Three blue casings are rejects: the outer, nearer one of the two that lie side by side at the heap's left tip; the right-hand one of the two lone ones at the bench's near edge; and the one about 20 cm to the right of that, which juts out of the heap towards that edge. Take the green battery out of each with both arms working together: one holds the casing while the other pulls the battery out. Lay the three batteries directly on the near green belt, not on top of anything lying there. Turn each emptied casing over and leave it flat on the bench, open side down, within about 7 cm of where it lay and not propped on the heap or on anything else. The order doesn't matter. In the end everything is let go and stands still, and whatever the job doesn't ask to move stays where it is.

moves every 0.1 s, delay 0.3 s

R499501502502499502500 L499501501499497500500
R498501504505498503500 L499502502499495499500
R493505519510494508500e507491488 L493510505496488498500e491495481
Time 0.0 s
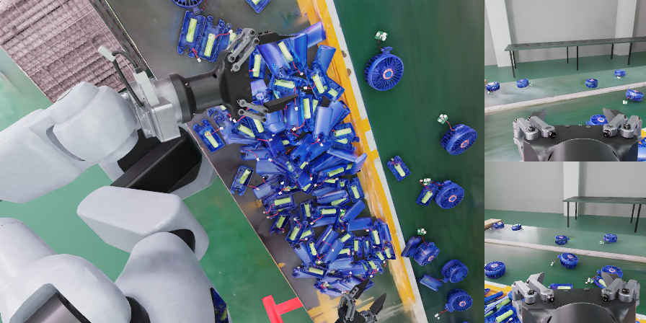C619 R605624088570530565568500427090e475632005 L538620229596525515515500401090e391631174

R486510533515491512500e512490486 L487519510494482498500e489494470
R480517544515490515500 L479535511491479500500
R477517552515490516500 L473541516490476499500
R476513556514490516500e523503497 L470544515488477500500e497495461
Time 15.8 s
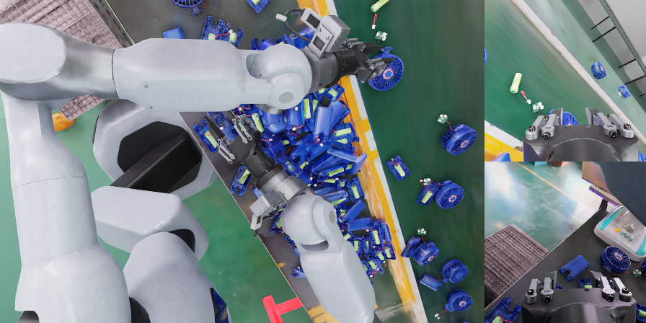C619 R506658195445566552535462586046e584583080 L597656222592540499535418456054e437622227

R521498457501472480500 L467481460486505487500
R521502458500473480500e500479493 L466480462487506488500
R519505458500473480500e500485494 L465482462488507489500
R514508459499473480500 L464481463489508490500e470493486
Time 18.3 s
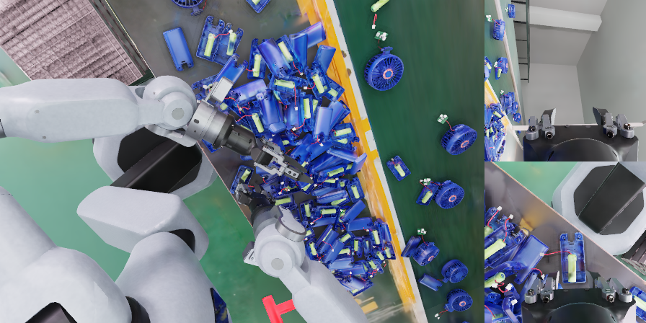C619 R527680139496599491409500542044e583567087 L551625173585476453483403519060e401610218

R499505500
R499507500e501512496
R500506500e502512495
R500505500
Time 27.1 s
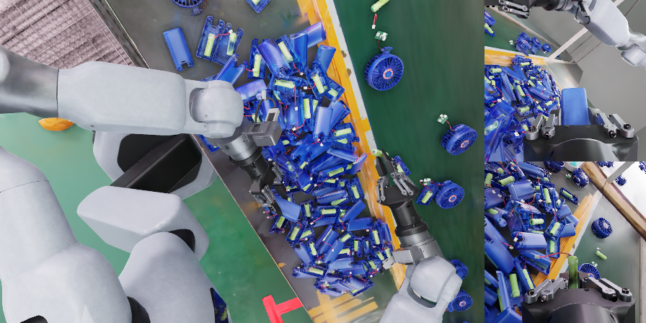C619 R606654176485570569554447565014e582580046 L543647138545517412445428458042e422614228

R542537513478521499490 L482523483526514486490e514490510
R538539510483519497490e489519564 L481524484527514486490e515491510
R526541502491511498490e490526539 L479529486527514486490
R511538502498503501490 L479532486527513486490
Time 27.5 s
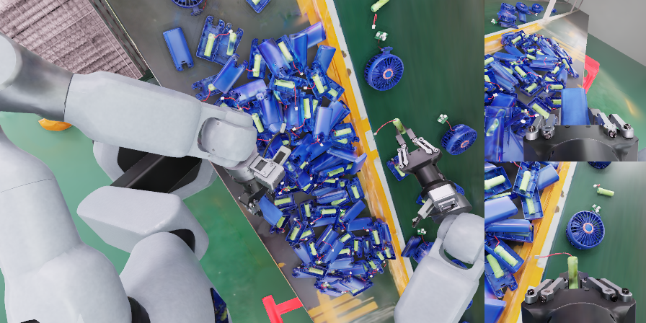C619 R624669185501591541575472560014e585580074 L535658131533545417424460449042e428612231

R509529496 L482538488519509490490
R504521497 L485541489511506493490
R502513498 L490542496506503498490
R501508498 L493536497
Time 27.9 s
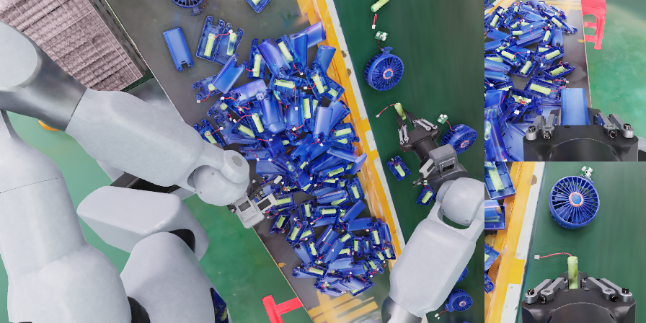C619 R631684186505594533580476555014e581586088 L528672127531568433411496454042e432612233

R502503499500500499514 L498528501
R501501499500500499513 L498523501
R500501499500500500511 L500515501
R501501498 L500510501
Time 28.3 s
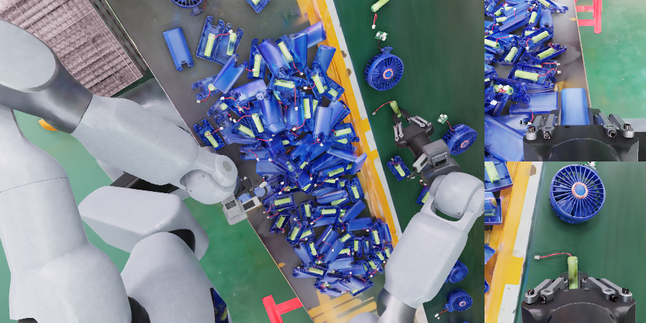C619 R631687186506594533580476555015e580589090 L526686126531570436410500457042e432616231

R501501498 L500504502500499500514
L500502501500499500514e502496503
L500502502500500500512e503496503
L500501502
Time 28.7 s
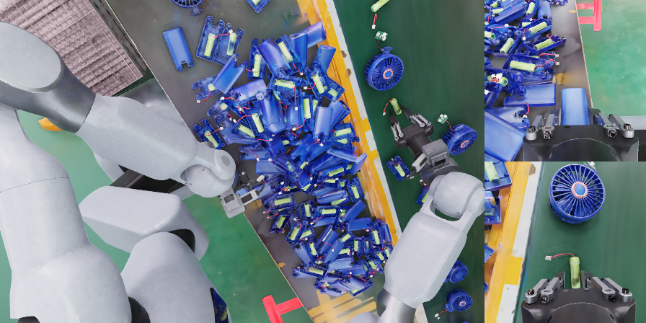C619 R631687186506594533580475555026e581589089 L526690126531570436410500456042e433617230

L500502503
L500501502
hold
hold
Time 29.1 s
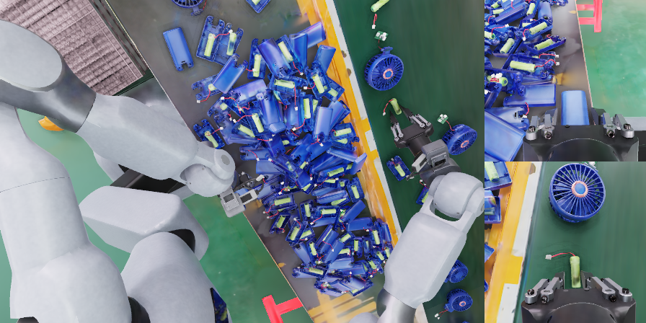C619 R631687185506594533580475555026e581589089 L526690126531570435410500456054e433616231

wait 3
R500494500 L500496500
R500489500 L500493500
R501476500 L501483500
R500468499 L501476500
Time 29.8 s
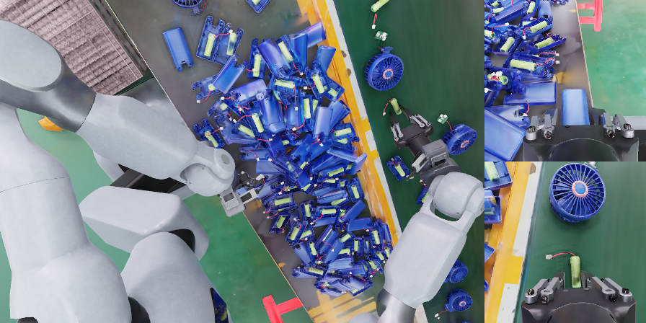C619 R631687185506594533580476555026e581588089 L525690126531570436410499456054e433616231

R496464493501493491500 L506467501496497501500
R491465487501486483500 L510463503492495503500
R479469479499481480500 L518463509488492504500
R473470476498479479500e504477448 L523464512485490505500
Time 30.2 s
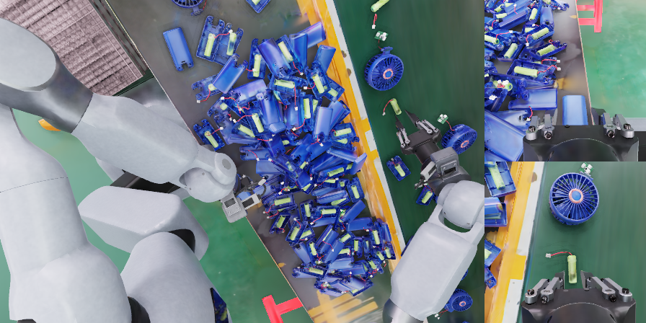C619 R631676183510594533577472557026e583582081 L526682126531569434411496455054e432613232

R468473468495476478500e500477449 L527468516483488506500
R463475465494475478500 L530470517482488507500
R459478461491473479517 L533474518482488507506
R457482456488473480517 L535474518481488506506e505503500
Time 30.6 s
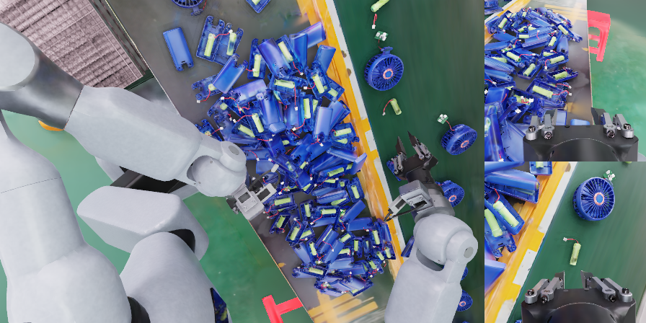C619 R624665170530589535545455577026e585571061 L534666129535555425419478446054e431611233

R455487453486472483512 L535475517480489506500e507505499
R453491451484472486500 L536477518481490506500
R454495449483472488500e486483466 L538477517480490506500
R453497450482472491500e486489465 L538477517480490506500
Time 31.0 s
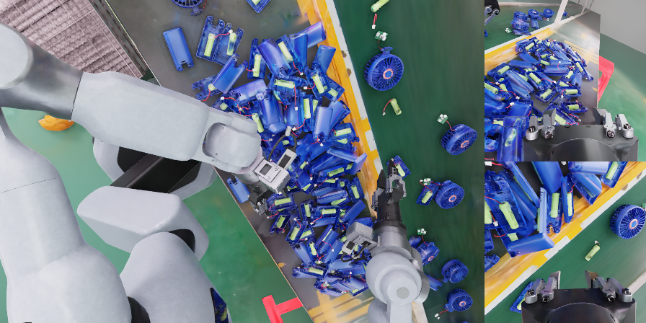C619 R609658152542584535498462593042e582559044 L548654136544537418432453443059e431612233

R452502451482472495500 L539478517480491506500
R453504453483471497500 L539478516479492506500
R454509452484471501500 L539479516479492506500
R453512453484471503500e479505462 L539479516479492506500e520514494
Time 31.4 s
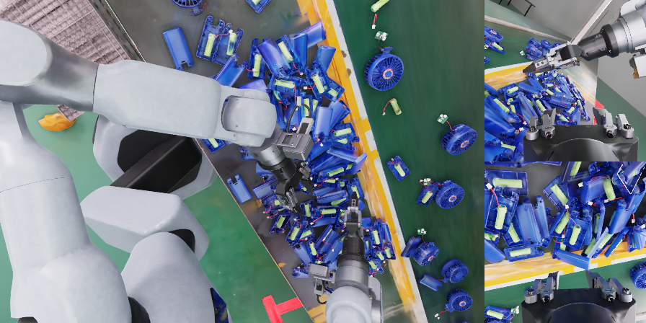C619 R590657131540587530455490589043e576552030 L563644142553516417446431452060e436618230

R456517455485471506500e479512462 L539480516479493506500e522512494
R455522457487470509500 L537483514479494506500
R463524464490474509500 L532487511481495506500
R468525470492478510500 L527489509483496506500
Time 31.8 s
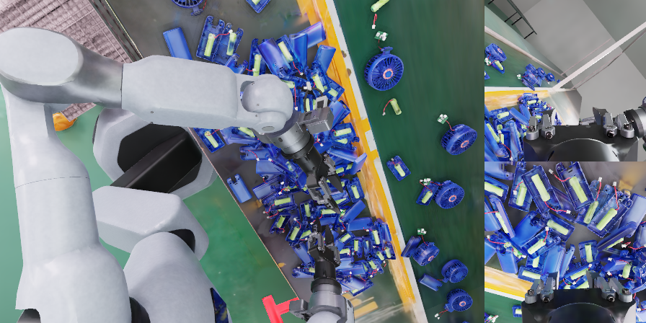C619 R571662110524594522421506560043e568552016 L579633149562495421457414472060e443626226

R478525478495486507500e498498499 L519491507486497505500e512501499
R487524485498494504500e504494507 L512494504489498504500e509496504
R494518491499497501500 L505499501494499503500
R499512496 L501500499496499501500
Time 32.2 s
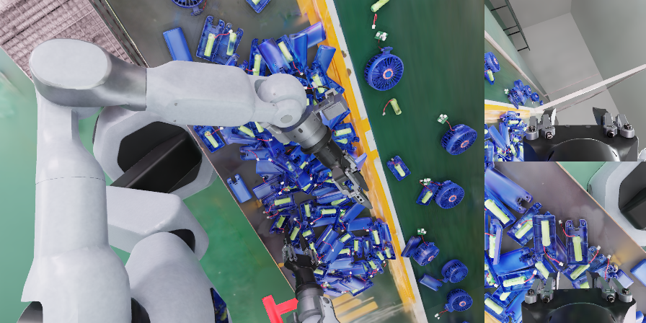C619 R558673098506599516405500531043e563555009 L590628153568480429466406494060e449631223

R500506499e506492511
R501502500e505491509 L500500498e502497503
Le502496504
hold
